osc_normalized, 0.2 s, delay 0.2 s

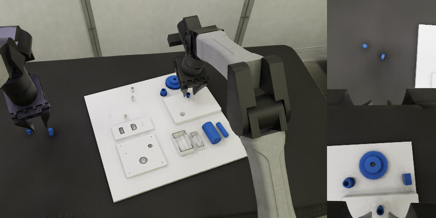R 514 -185 46, 42 5 -91, 12 -99 0, 29. L 376 220 142, 34 9 -94, 26 -96 0, 26. Camera -121 -5 711, 66 -10 -75, -16 -99 -1

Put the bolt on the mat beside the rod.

[0.011, 0.003, -0.026, 0.000, 0.000, 0.000, 0.22, 0.000, 0.000, 0.000, 0.000, 0.000, 0.000, 0.29]
